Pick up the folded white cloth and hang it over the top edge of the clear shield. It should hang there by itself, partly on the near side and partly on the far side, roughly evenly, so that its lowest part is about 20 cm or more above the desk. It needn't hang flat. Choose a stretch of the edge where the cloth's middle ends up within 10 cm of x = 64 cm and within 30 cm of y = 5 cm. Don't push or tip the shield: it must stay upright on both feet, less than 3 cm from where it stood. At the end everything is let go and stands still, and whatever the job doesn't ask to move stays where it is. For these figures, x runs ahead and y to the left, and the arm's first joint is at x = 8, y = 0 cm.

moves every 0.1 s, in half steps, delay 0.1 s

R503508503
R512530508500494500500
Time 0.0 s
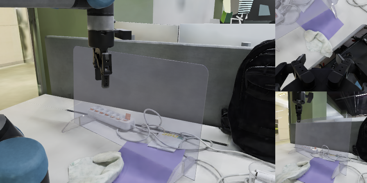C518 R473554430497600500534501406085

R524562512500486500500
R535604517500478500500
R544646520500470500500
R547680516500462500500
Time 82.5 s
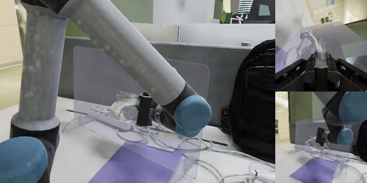C518 R503581465456512589515403521025

R502454504
R503452505
R502450507
R500460506
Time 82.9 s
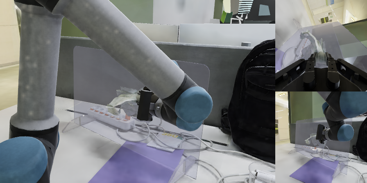C518 R503576465456512589515403521025

R500460506
R502458504
R503454505
R503450505
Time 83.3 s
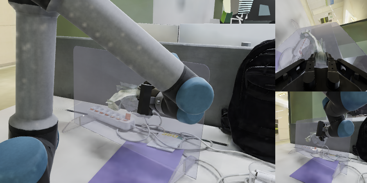C518 R503572465456512589515403521025

R503448505
R500460506
R500458506
R500458506
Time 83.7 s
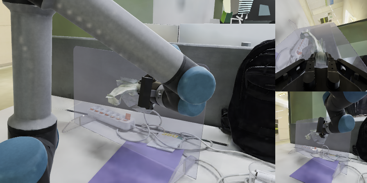C518 R504566466456512589515403521025

R502454504
R503450505
R503448505
R502460504
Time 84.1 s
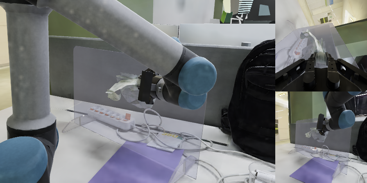C518 R504561466456512589515403521025

R500458506
R500458506
R500454506
R503450505
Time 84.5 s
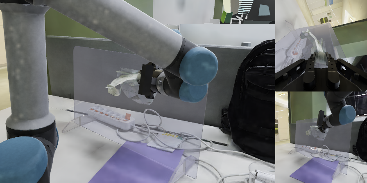C518 R504556466456512589515403521025

R503452505
R503452505
R500450506
R500450506
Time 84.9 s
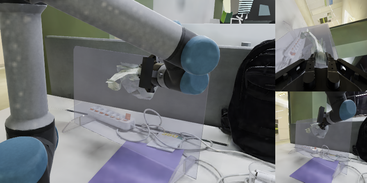C518 R505551467456512589515403521025

R500448506
R500460506
R500458506
R500458506
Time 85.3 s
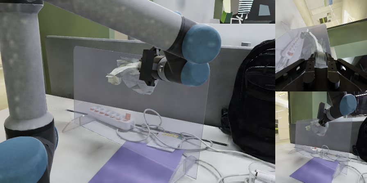C518 R505546467456512589515403521025

R502454504
R502458504
R502456504
R500454506
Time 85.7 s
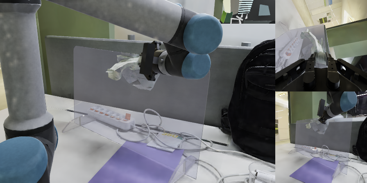C518 R505541467456512589515403521025

R500456506
R500454506
R500452506
R499460504
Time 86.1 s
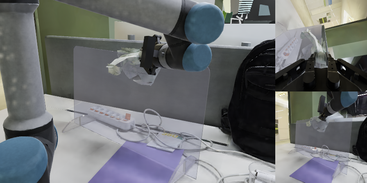C518 R505536468456512589515403521025

R499460504
R499462504
R499470504
R500478503
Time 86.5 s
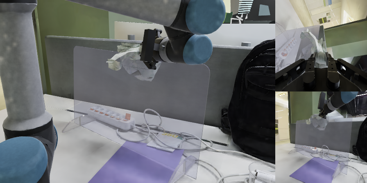C518 R506532468456512589515403521025

R500486503
R499490502
R499494502
R497496503
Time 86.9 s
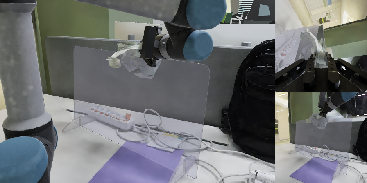C518 R506530468456512589515403521025

R499496502
hold
hold
hold
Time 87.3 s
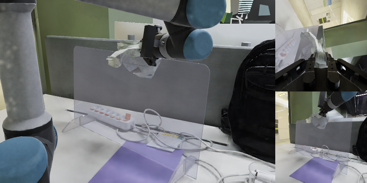C518 R506529468456512589515403521025

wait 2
R494500495497498503490
R491500489495498506490
R489500488495498506490
R489502485492498509490
R487504484488498511490
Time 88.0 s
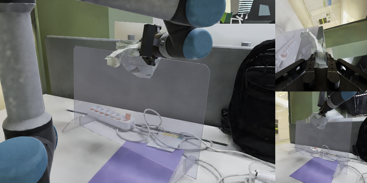C518 R505529467455513588516404522025

R489506485488498511490
R491510487489498509490
R492514488493500508490
R494518489495500506490
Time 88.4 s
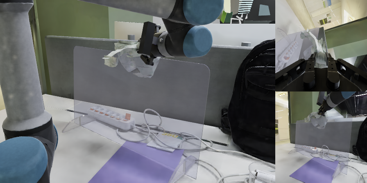C518 R503529466454515587519405526025

R495518490496500505490
R497520492
R497518495
R498518496
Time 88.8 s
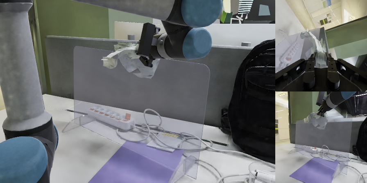C518 R503531465453515587521406528025

R500518497
R500516497
R500516497
R500516497
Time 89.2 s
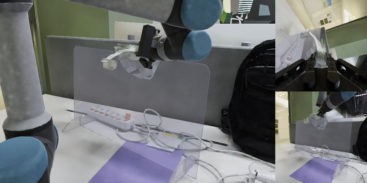C518 R502532465453515587521406528025

R500514497
R500514497
R501514498
R503514497
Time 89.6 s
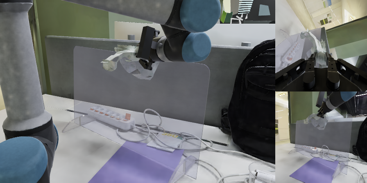C518 R502533465453516587521406528025

R503514497
R503516497
R501516498
R501514498
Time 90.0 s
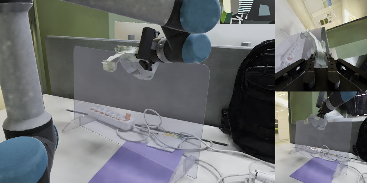C518 R502533465453516587521406528025

R501514498
R501516498
R501514498
R501512498
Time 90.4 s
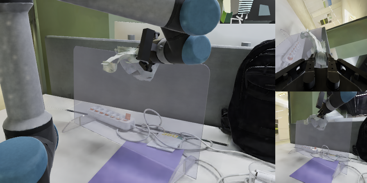C518 R502534465453516587521406528025

R501508498
R501506498
R501506498
R501504498
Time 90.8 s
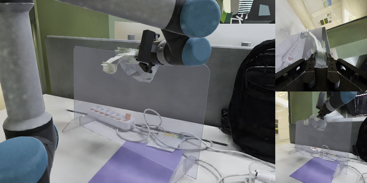C518 R502535465453515587521406528025

hold
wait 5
R498500499503500497490
R498502499504500495490
R498504499508500494490
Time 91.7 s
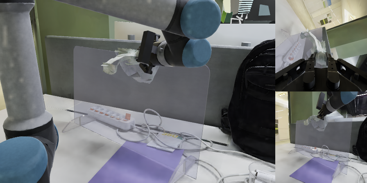C518 R503536465453515587521406528025

R498506499509500492490
R500506500509500492490
R500508500509500492490
R500508500509500492490
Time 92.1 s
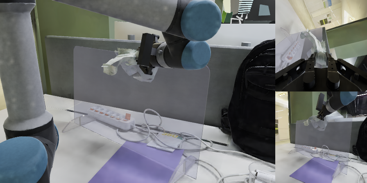C518 R502536464454514587518405525025

R500508500511500491490
R500508500511500491490
R500506500508500494490
R500506500508500494490
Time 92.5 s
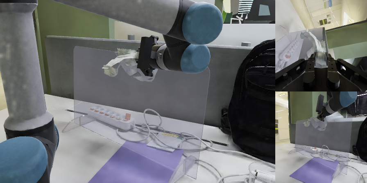C518 R502537464454512588515403521025

R500506500508500494490
R500506500507500495514
hold
hold
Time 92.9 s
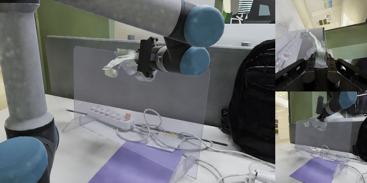C518 R502538464454510588512402518025

hold
hold
R500500500502502501490
R500500500500502500490
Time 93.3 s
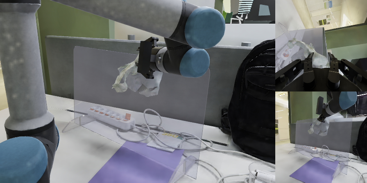C518 R502538464454510588511402517039

R500500500500502500490
hold
hold
hold
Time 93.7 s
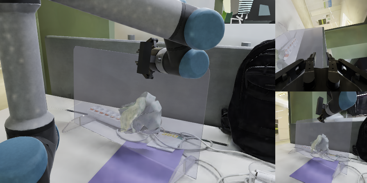C518 R502538464455509589512402517029

hold
hold
hold
hold
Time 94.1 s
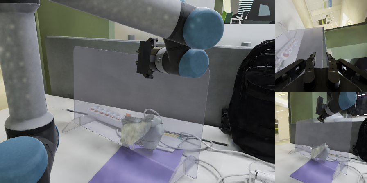C518 R502538464455510589512402517029

hold
hold
R500500500500498500505
R500500500500498500505
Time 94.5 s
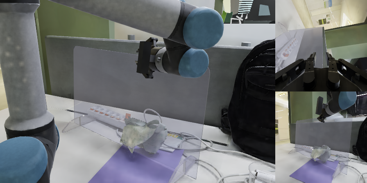C518 R502538464455510589511402517029

R500500500500498500505
R502500501500500500505
hold
hold
